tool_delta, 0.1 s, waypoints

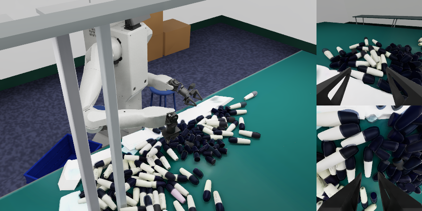R 72 1191 1365, -1 99 15, 83 -8 55, 41. L 281 1148 1722, 79 33 -52, -56 1 -83, 89. Camera 1304, 0 56 83, 100 0 0

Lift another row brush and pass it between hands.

R461497500500500501502
